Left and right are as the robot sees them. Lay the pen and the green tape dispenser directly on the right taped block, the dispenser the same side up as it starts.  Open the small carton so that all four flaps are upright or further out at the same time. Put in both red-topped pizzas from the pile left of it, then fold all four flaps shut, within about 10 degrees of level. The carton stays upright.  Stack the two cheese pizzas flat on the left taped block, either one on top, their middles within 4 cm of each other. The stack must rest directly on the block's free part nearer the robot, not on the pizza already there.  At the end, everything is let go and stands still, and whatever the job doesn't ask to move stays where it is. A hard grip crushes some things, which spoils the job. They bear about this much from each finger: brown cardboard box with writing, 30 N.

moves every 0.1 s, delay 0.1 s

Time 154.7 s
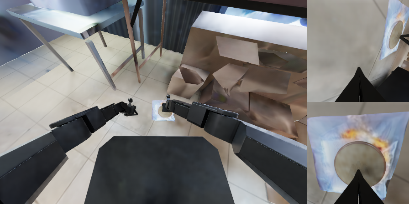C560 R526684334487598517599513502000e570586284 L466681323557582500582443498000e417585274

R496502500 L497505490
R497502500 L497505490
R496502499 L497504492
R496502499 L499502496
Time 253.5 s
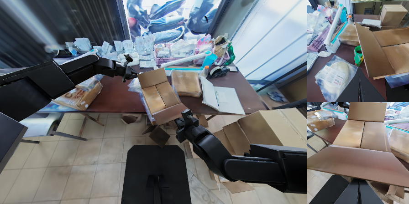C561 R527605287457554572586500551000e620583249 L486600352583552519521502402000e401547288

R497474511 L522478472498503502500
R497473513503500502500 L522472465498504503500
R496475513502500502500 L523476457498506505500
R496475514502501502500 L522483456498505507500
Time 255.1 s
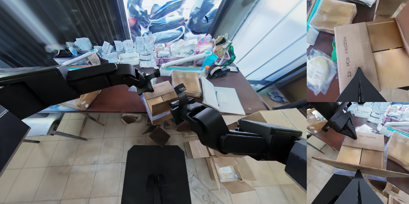C561 R522592299461566564586501552000e611581266 L503604326556582513519503402000e405548291

R497495515499501499500 L498496494498502498500
R499495515499501498500 L491487497498502497500
R497494515499501499500 L483478505499499496500
R498494515499501499500 L476474511501498496500
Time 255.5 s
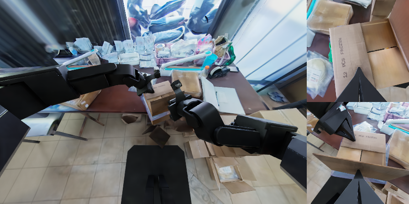C561 R521594302463570561586501551000e609580270 L502603323558581509516499401000e404546290

R498495515498501498500 L475468515502498496500
R498495515498501498500 L478467515502498496500
R497494515499501499500 L478469515502498497500
R498494515499501499500 L477470515502498497500
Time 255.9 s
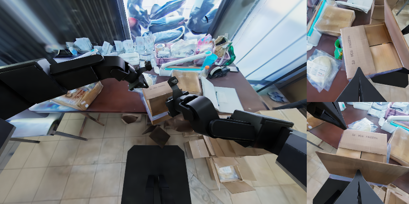C561 R519595305465574558586501551000e607578274 L494593326562578509515499401000e398541286

R499497513499500499500e498486516 L470481517507499501500
R499498513e499486515 L463494519513500505500
R500500510501500498500 L458502517514500508500e482494481
R501504507498501498500 L459502514513500508500
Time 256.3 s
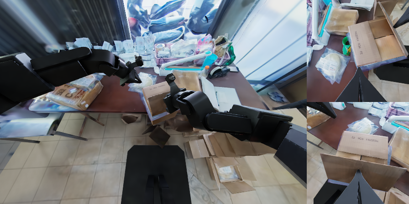C561 R518595308465575556586501552000e606576277 L483591331557580519511515402000e392537282

R500504507 L462502514513501507500
R499501508500500499500 L461509508512502507500
R499502508499500499500e498490510 L461509509512501507500
R498502509e498489511 L460509507511501508500
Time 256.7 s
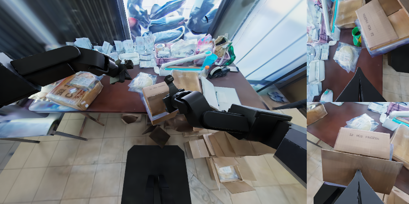C561 R518599309467578553586502551000e605576278 L469592337550580534503537407000e387535276

R499500510500500498500 L462507507512501508500
R499502507 L463507506512501507500
R498502508499500499500 L463508504511502507500
R498502508 L464508504511502507500
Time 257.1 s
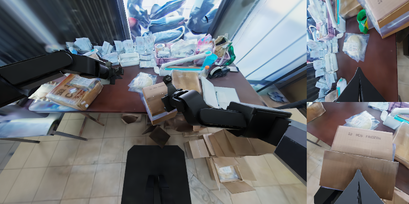C561 R518602311468579552586501551000e604575280 L455595342542577547493555417000e382533270

R498501509500500499500 L464508505512502507500
R498501508499500499500 L463510503511502508500
R499501509 L465511501509501507500
R499501509500501499500e497492509 L469511500507501506500
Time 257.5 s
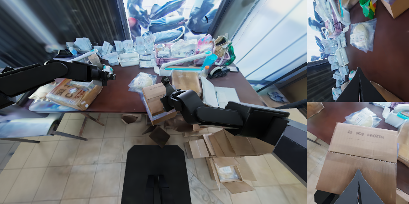C561 R517604312468580551585501552000e604575280 L444596347537570561483570430000e379532265

R500503508e497492509 L472511499505501505500
R500502508 L479509498502499503500
R502503505498501498500 L480508498502498503500
R502504505 L483507499503499503500
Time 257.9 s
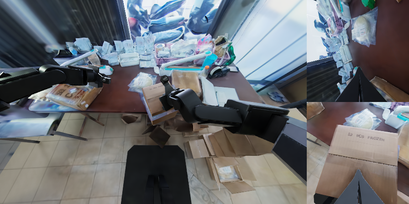C561 R516604313468580551586501552000e603574282 L438598348536566566478574437000e378532262

R501504506 L481508497502499503500
R502505506 L481508497501499503500
R502506506 L482507497501499503500
R503506507 L483507498501499503500
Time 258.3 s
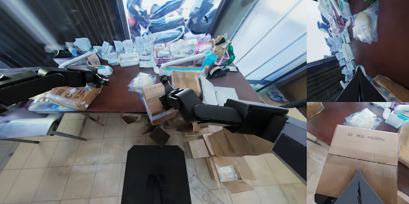C561 R514606313469580551586501551000e602576282 L434601350535564568474577441000e376534262

R503506507498501498500 L483507497501498502500
R503507508498501497500 L484507498501498503500
R504507508499502497500 L486507496
R504506508499502498500 L490505496
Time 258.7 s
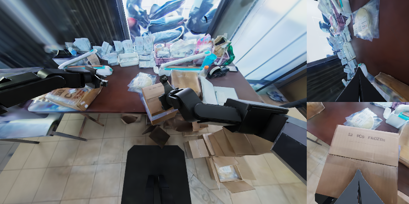C560 R512601313468581550585502552000e599571282 L429597350533563570473577443000e374530260

R504506507499502498500 L491504496
R505507506499502497500 L491504496
R505506506499502498500 L491504495
R504506506 L491504496
R505507506499502497500 L493503497
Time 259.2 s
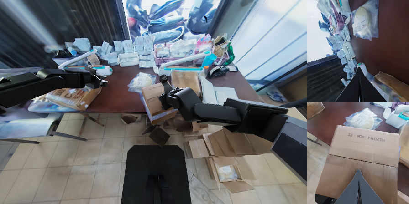C560 R512601313468581550585502552000e599571282 L428598349532564570473577442000e374530260

R505507506499502497500 L497502499
R504506507
R504506506
R504506506
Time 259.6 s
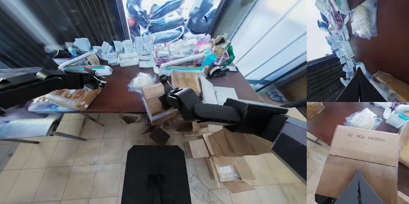C560 R512601313468581550585502552000e599570283 L426598349532564570473577442000e373530259

R504506506
R506493506499501498540
R508479506499501498540
R513467510501502499540
R514458512503500500522
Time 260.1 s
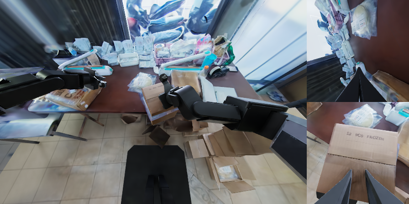C560 R513598314471583547586500551042e601567284 L426598349531564570473577442000e373530259

R519466514502492500508e530462505
R523476519502485500500e542459494
R536483527503486498500
R537489529502487498500
